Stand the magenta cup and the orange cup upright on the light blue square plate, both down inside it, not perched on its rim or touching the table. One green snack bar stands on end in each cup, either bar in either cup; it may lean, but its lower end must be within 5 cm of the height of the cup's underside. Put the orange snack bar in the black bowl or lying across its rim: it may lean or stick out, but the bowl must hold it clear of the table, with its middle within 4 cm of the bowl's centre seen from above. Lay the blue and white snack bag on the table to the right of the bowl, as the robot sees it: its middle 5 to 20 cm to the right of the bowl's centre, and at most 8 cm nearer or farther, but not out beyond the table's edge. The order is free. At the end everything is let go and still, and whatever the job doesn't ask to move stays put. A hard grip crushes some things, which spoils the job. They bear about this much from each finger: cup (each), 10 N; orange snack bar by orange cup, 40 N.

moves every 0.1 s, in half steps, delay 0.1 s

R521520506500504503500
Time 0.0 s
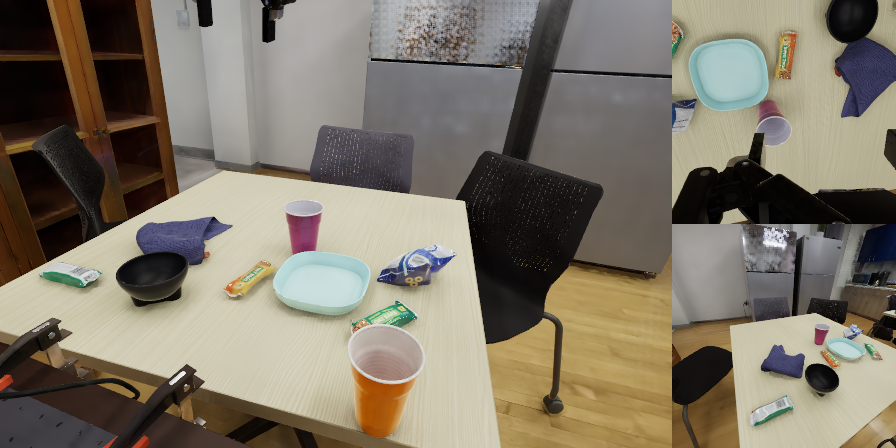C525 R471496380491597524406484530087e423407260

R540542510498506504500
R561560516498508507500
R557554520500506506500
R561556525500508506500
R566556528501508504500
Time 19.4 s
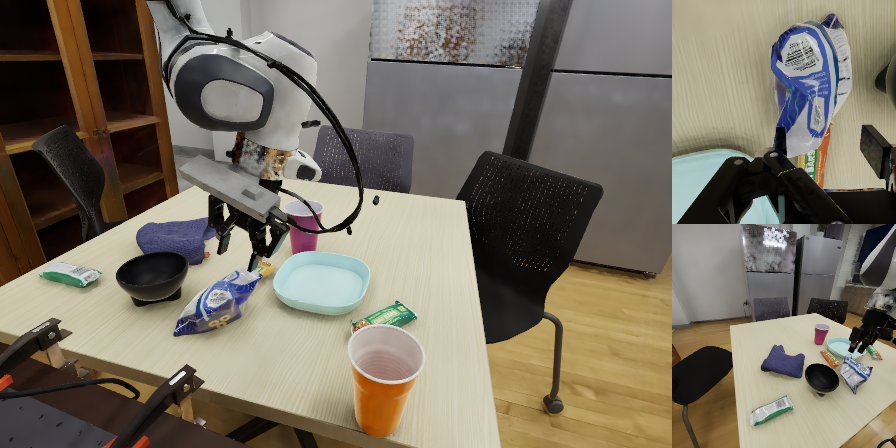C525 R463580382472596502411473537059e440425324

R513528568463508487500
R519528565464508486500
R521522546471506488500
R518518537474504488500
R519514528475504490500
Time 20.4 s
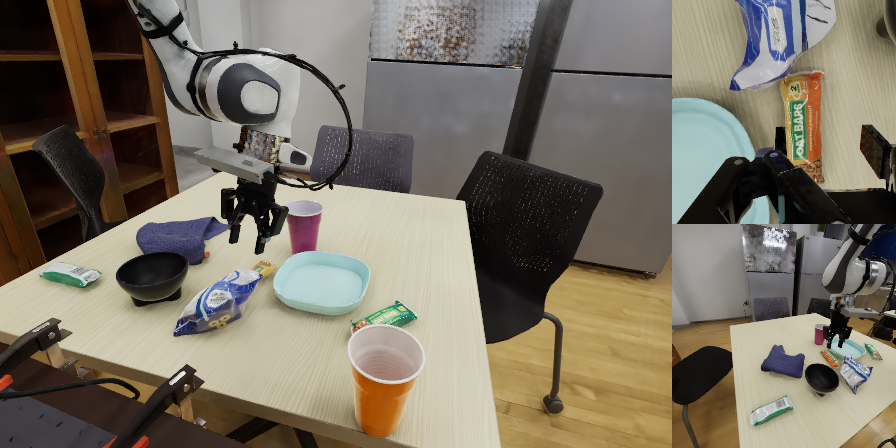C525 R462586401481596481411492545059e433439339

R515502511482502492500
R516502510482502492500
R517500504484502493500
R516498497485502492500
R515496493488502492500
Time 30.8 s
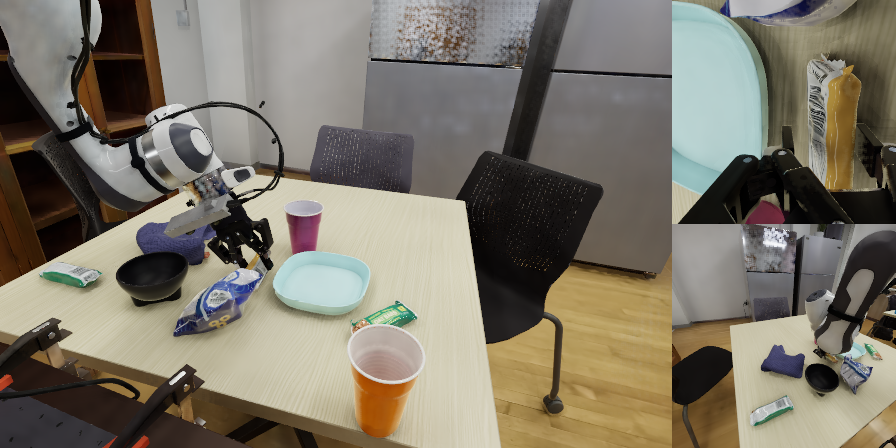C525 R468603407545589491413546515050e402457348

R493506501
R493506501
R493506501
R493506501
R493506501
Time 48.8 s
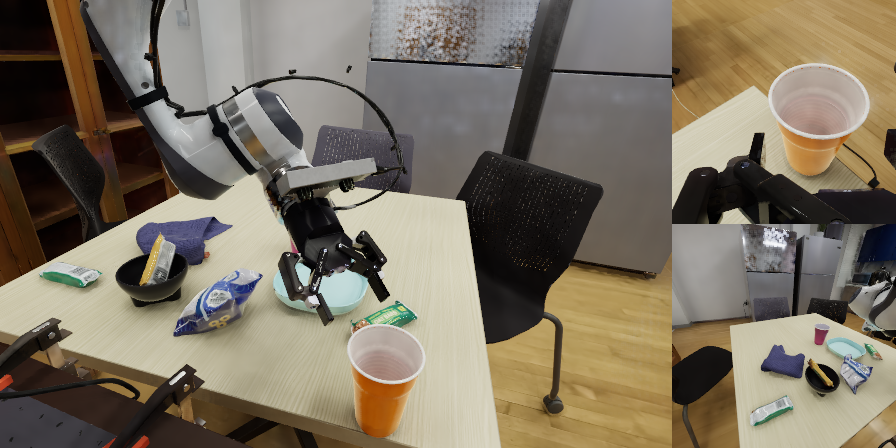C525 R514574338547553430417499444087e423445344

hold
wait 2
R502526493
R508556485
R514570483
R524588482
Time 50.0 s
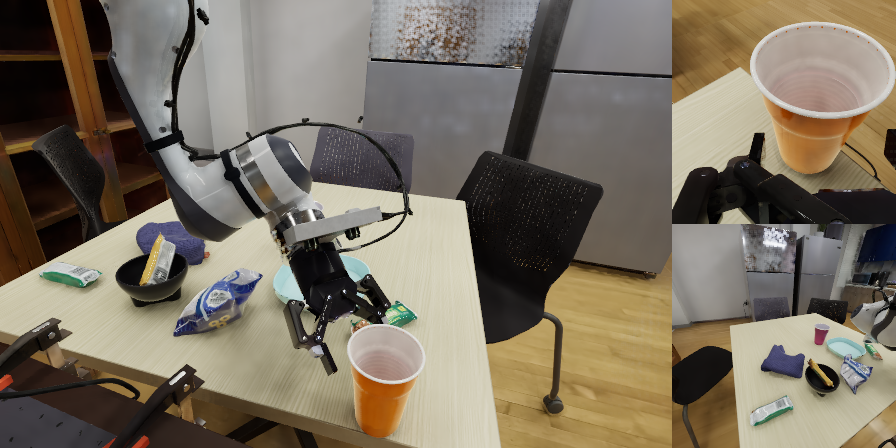C525 R517590331546553429416498445087e429455349

R548520461
R538512473
R526508481
R512504487503496497493
R505502490502496496493
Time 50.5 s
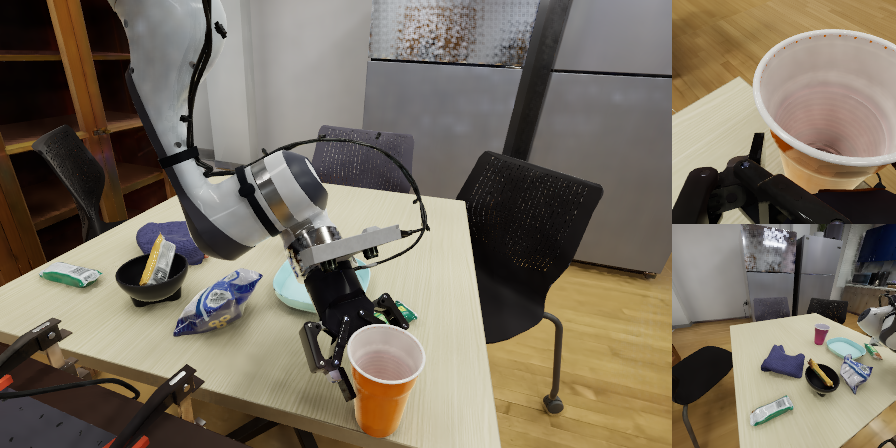C525 R522593326545553428416498446086e432458350

R503480492500494497495
R503460495502494499500
R505432496
R500412497
R496394495
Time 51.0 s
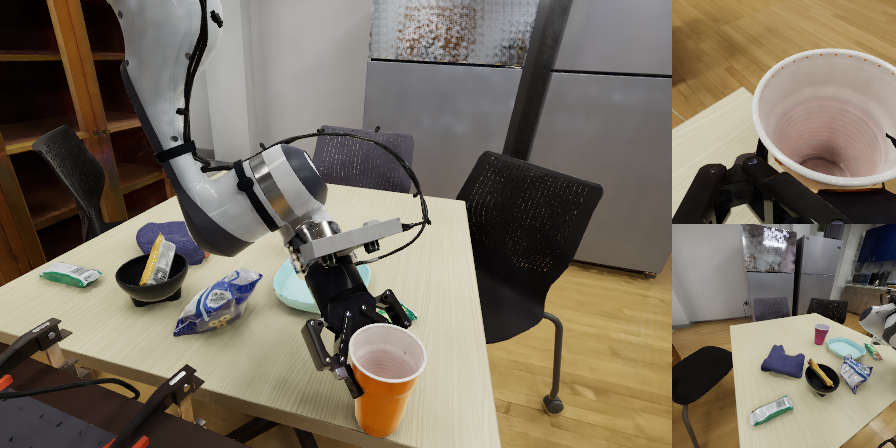C525 R523588325547552429416500445080e431456349

R491380492
R487408490
R485442492
R485472492
R489486491
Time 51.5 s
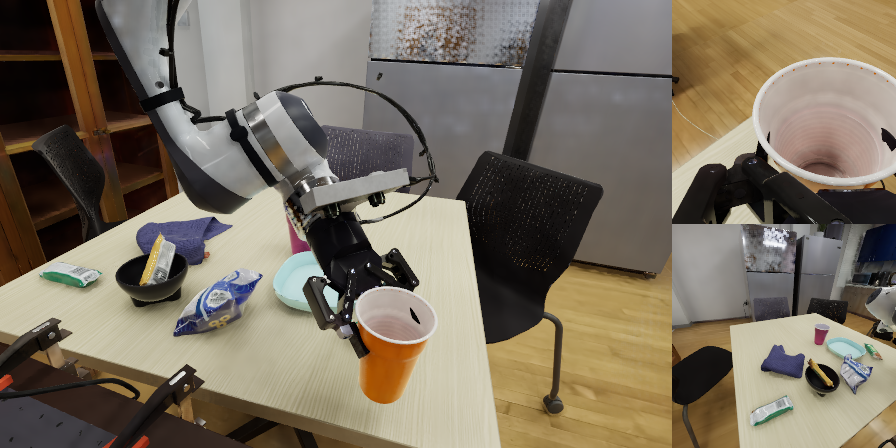C525 R523574326547553430416502445080e428443343

R495490491
R498490494
R499490496
R500492500
hold
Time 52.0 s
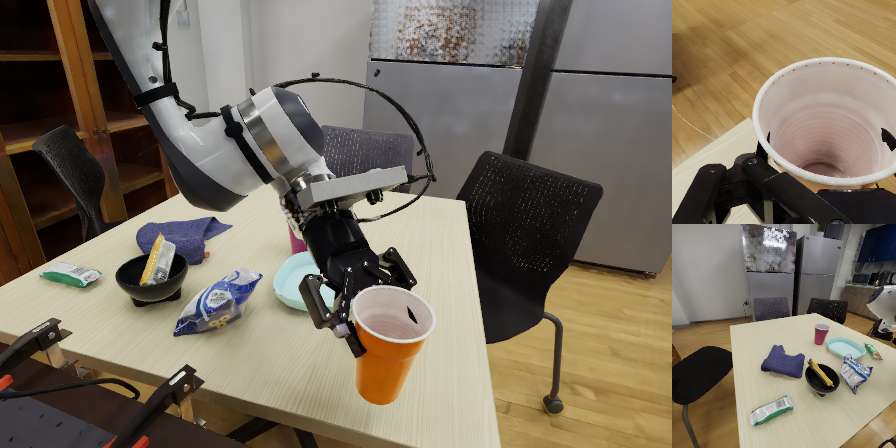C525 R522572325547553430417500444080e427442343

hold
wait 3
R498504501
R498504501
hold
hold
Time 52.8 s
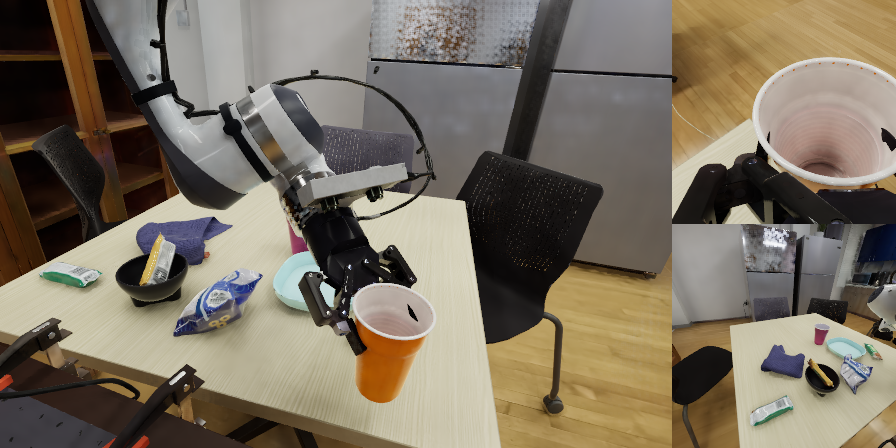C525 R522572325547553430417500444080e426442342

hold
R495502531500494500500
R488502560500486500500
R485500587502480499500
R484500601500476497500
R485498605497474497500
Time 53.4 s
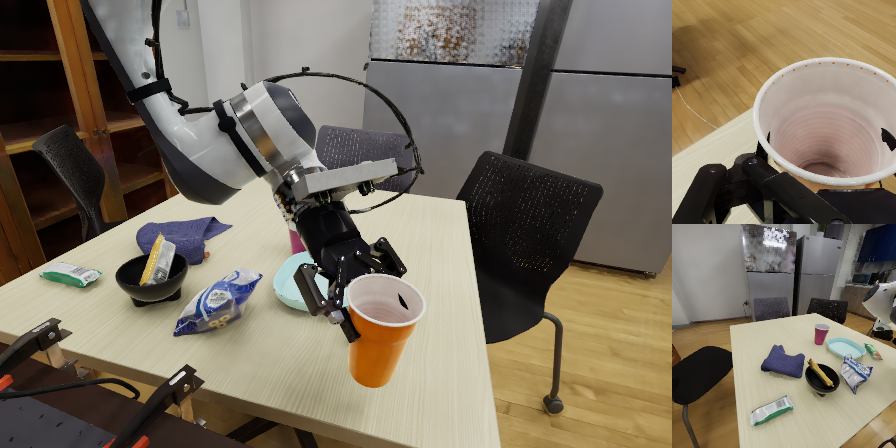C525 R520572332551554433420500440080e424442342

R488496603497474497500
R491494600495474497500
R494494597493474495500
R494494597493476495500
R494494597492476494500
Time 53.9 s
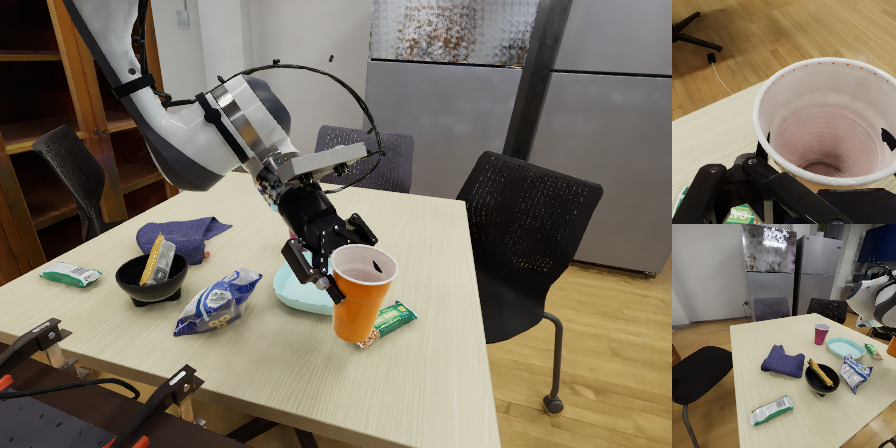C525 R516572351560557443431501428080e419442342

R492494599492474494500
R494496597491474492500
R494498597492474491500
R495502599492474491500
R495504596492476491500
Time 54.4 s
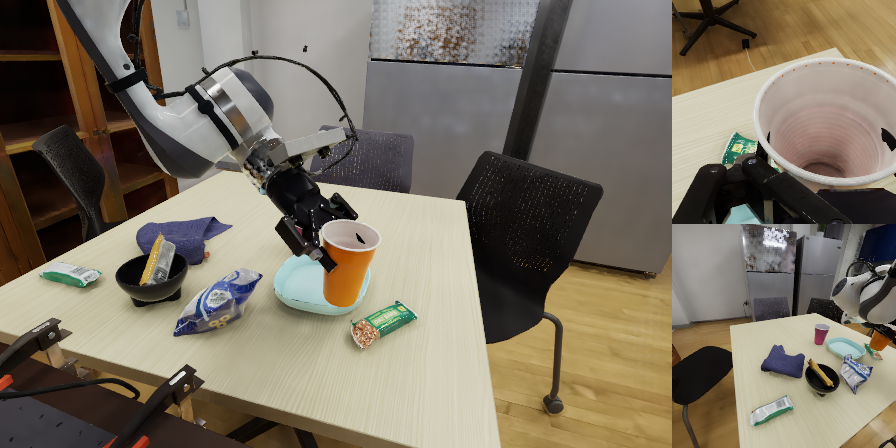C525 R512570369567557453442501418080e416443343

R496518593492476491500
R496530590492476491500
R501530565491482489500
R505548546492486491500
R509558532492490491500
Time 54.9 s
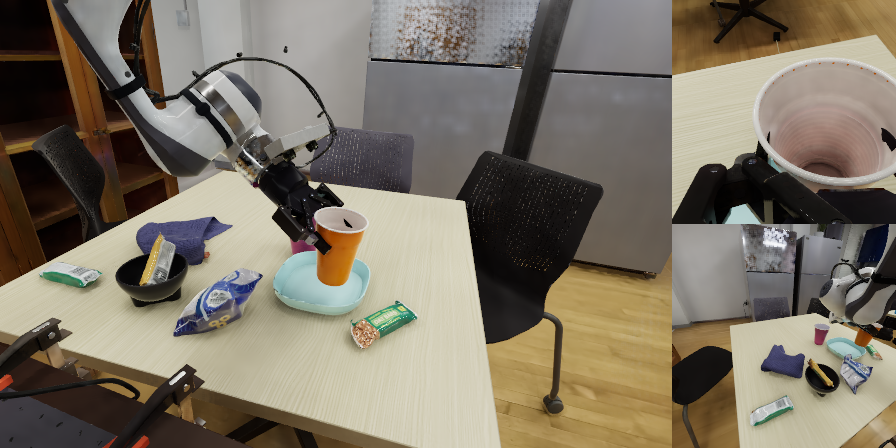C525 R509572383573557461452501412080e414447345

R509562526493492492500
R510564521495494494500
R510562515498496494500
R510558512498498494500
R509554511
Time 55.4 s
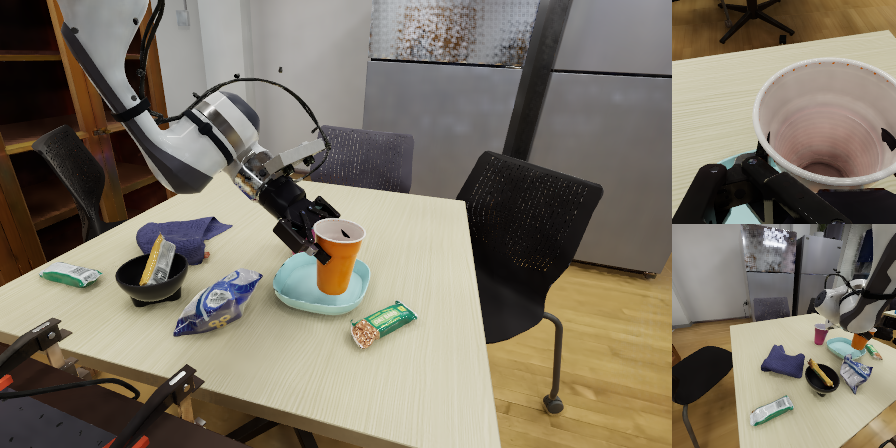C525 R509579386575555462455499410080e413454348

R508552512
R506550510
R505548509
R504548507
R502544506
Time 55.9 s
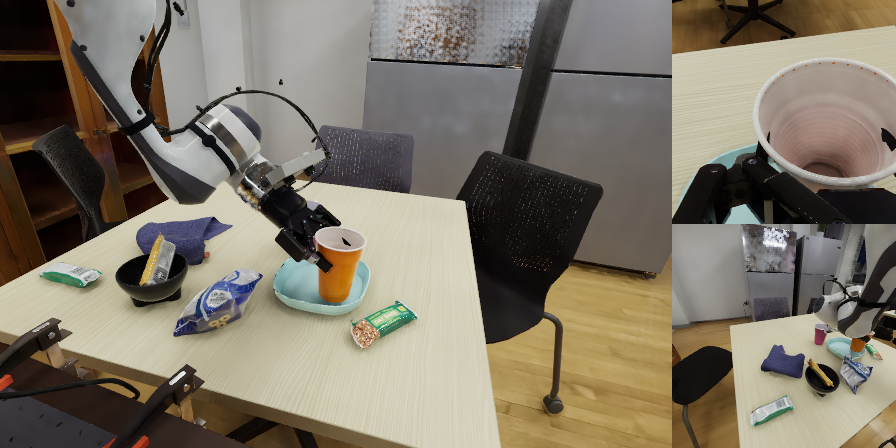C525 R510583386575553462456498410080e414458350

R502538506
R502534506
R502532506
R502532506
R503528503
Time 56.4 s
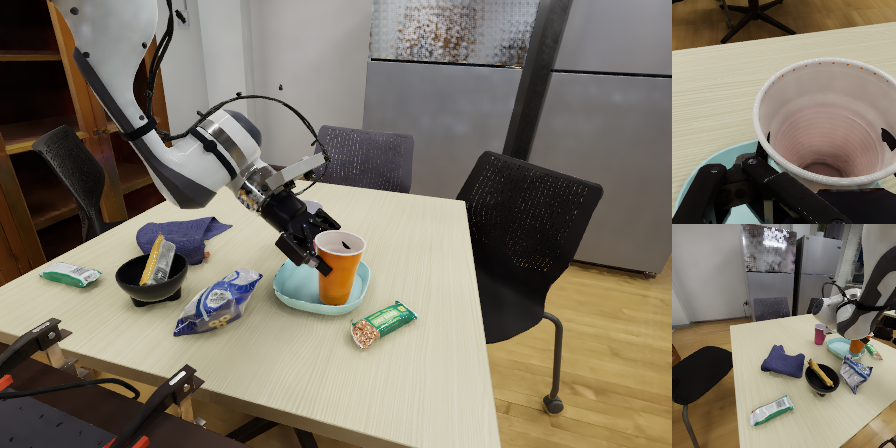C525 R510585387576553462456499410080e414460351

R503520503
R503510503
hold
R500496503
R500494500
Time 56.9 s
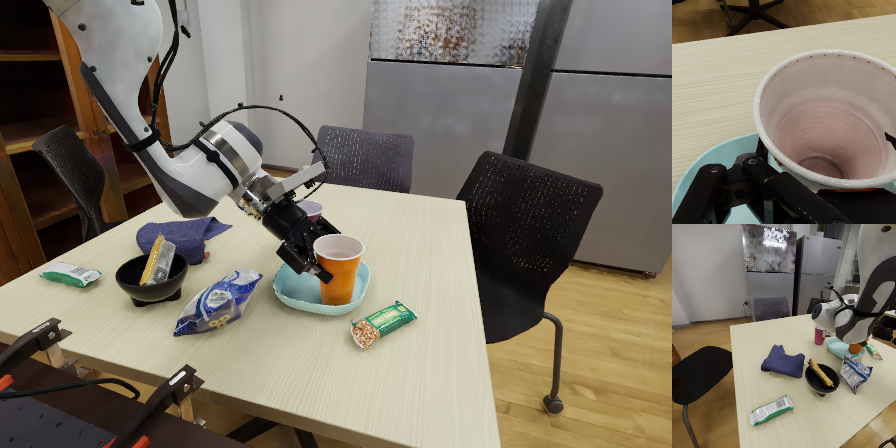C525 R510589387576553462456500410080e415463352

R499494498
R500494497
R500494497
R500494497
R499494498
R499494498
R499494498
R474484509500500500507
R449472520500500500507
R431456530500498500505
R421442531
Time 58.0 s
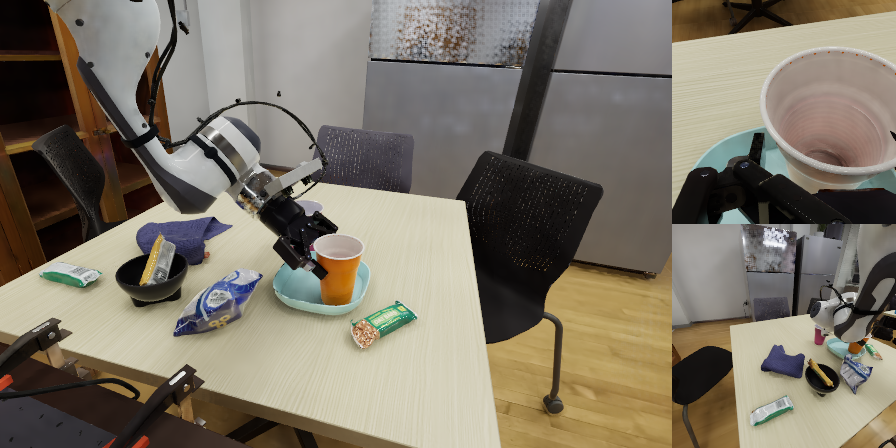C525 R508587390576554464456501410087e414461351

R428416527496496498500
R440396520496496498500
R456374514496492501500
R470356508494490502500
R470362518494488502500
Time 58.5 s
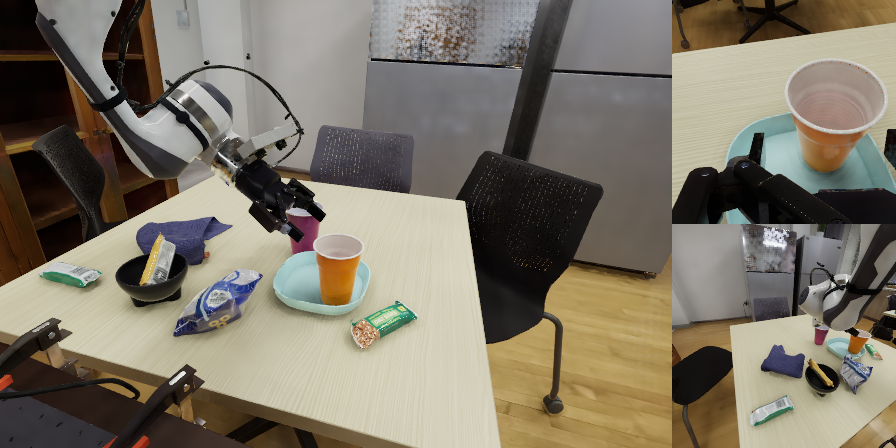C525 R497571399578553468461503408087e409451347

R464378531494488502500
R455418546493488501500
R452452557494488500500
R452478567493490498500
R453502574492490497500
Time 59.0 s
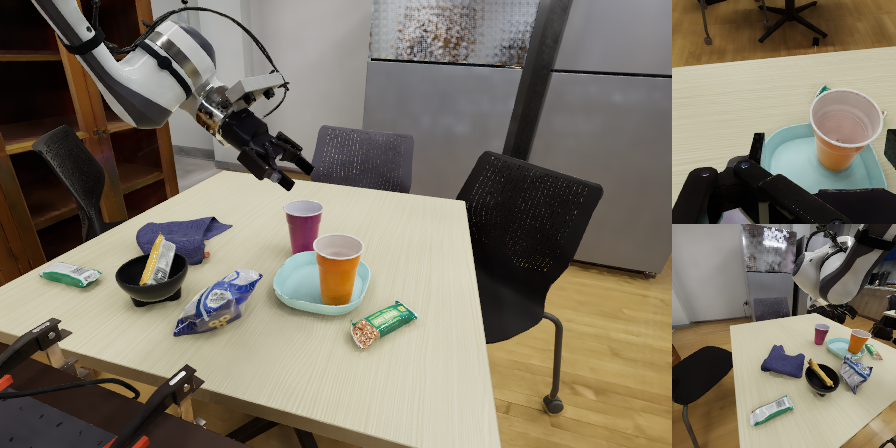C525 R491553409579555474468503405087e408440340

R456520580492492497500
R458536580492492497500
R461558578492494497500
R466574574492494497500
R471582567493494498500
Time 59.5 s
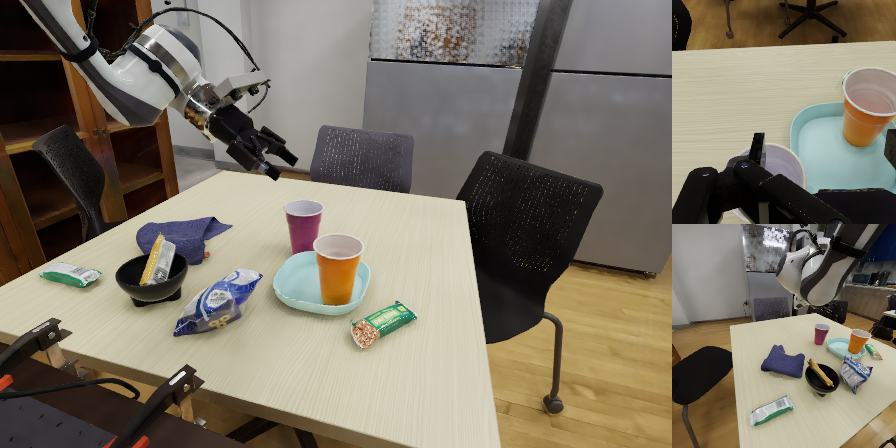C525 R483554423582554480475503403087e406446343

R478570551493496498500
R481566543493498498500
R482560537494498500500
R480556533494498500500
R481552527493498501500
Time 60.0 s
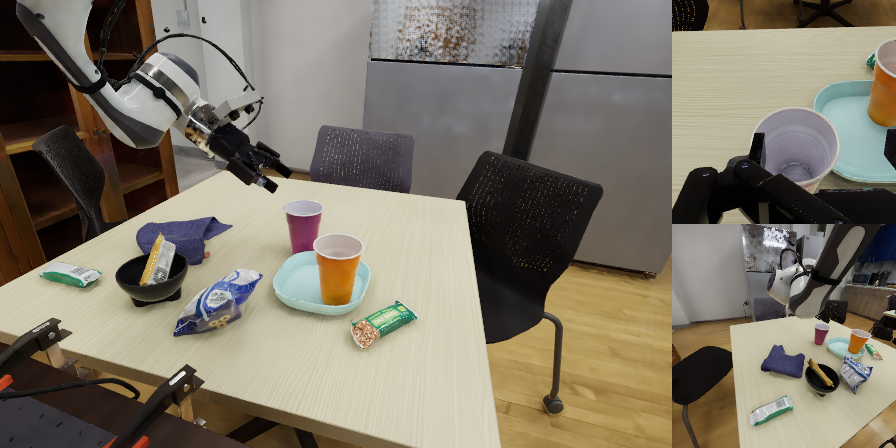C525 R480564431583553484479503402087e405456348

R481548521493500501500
R483544517493500501500
R485540513493500501500
R486538512493500501500
R485538510493502501500
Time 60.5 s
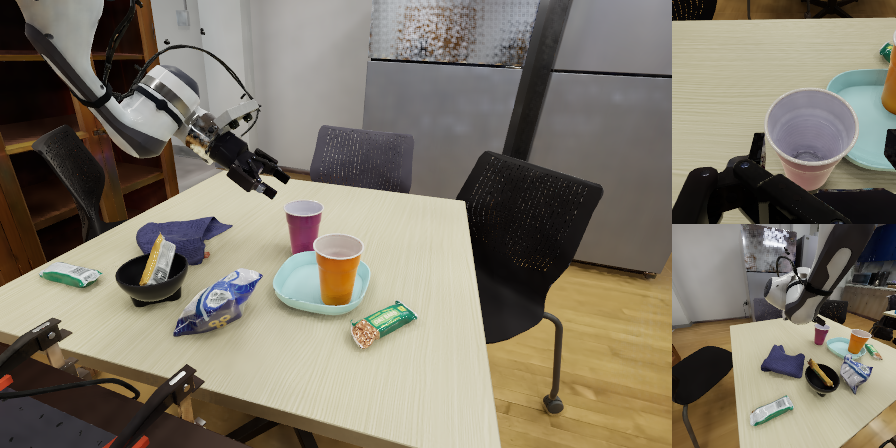C525 R479568435583553486481503402087e405462350

R484538509493502501500
R484536506493502501500
R486532502493502501500
R489528499493502501500
R489524496493502501500
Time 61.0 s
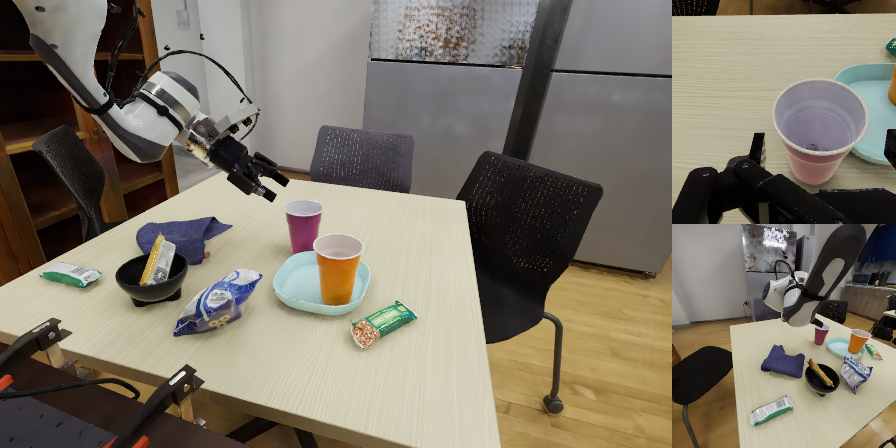C525 R478571437584553486482503402087e406465351

R489522496493502501500
R490520498
R493514498
R497508500
hold
